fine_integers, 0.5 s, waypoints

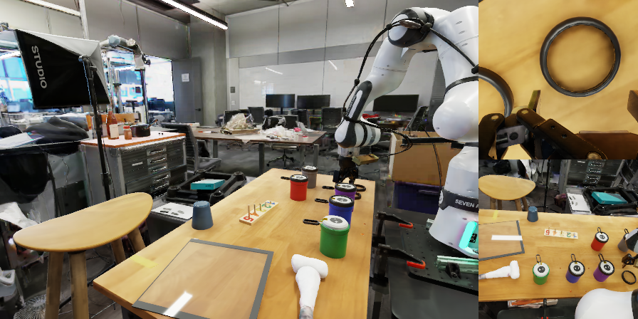R 331 -345 23, 0 1 -100, 51 86 1, 82. Camera 251 832 426, 46 -86 -23, -88 -48 -1
33128,-34516,2300,-8299,-30248,-202,8240

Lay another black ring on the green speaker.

33233,-35021,896,-8077,-30400,-30,8280
